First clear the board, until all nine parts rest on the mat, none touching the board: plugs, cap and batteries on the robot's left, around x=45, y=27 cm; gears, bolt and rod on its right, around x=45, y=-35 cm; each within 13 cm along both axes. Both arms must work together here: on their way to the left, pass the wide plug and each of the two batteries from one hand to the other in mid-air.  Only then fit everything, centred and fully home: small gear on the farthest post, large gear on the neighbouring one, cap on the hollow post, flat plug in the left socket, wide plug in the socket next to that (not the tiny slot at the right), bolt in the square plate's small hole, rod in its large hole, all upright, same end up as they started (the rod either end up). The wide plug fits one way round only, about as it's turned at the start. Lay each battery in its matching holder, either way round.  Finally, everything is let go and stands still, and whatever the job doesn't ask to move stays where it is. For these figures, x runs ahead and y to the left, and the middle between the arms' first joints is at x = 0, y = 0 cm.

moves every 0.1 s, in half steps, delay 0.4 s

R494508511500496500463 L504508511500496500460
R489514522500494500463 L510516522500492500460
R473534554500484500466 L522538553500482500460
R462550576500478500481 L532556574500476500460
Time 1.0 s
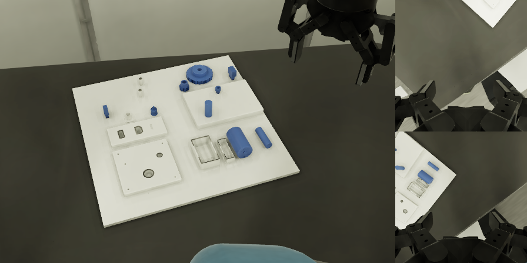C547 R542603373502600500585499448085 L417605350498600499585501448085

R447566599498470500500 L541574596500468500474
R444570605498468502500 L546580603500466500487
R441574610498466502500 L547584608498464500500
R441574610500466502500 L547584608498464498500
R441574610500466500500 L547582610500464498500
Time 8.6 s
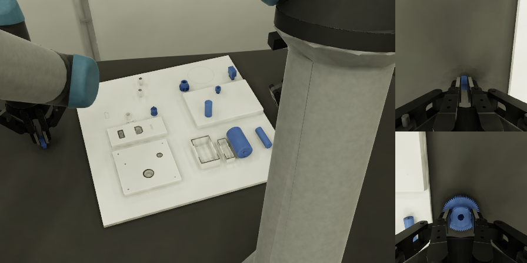C547 R548674423500600500595500533031 L419674406500600500595500532009

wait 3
R500500500500500500514 L500500500500498500520
R500500500500500500510 L500500500500498500520
R500486500500500500510 L500500500500498500520
R498472500 L500500500500500500511
R475446511
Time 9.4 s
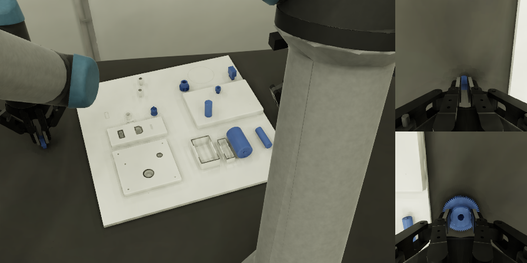C547 R549674423500600500595500532031 L419674407500600500595500532009

R450430522
R410438541
R386458550
R366480556
R364486556
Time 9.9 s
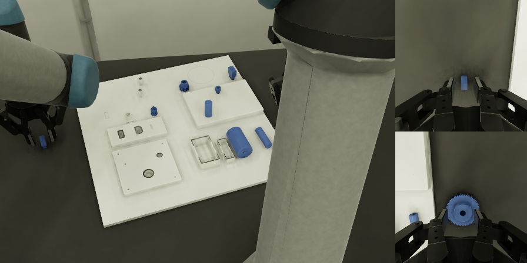C547 R545667425500600499595500532041 L419674407500600500595500533029

R364492556
R364492556
R366498554
R366504554
R393524541
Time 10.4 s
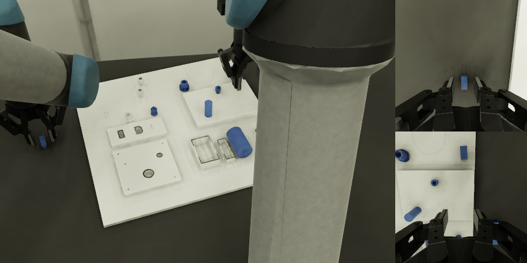C547 R517661437500600500595500532041 L419674407500600500595500533029

R418542530
R458544514
R478534508
R494516501
R496508499
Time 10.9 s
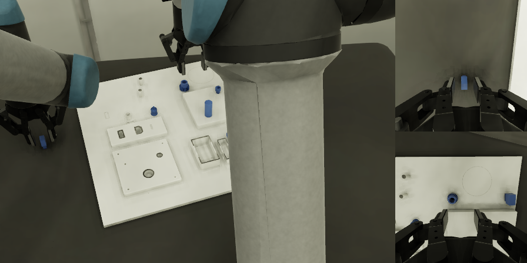C547 R492664447500600500595500532041 L419674407500600500594500533029

R496502499
R496502499
R496502499
hold
hold
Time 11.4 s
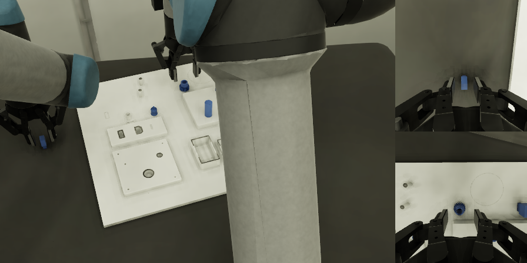C547 R490668448500600500595500532041 L419674407500600500594500533029

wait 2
R498508502500500500490
R498518502500500500490
R498522502500500500492
R500518502
R500514500
R500510500
R500506498
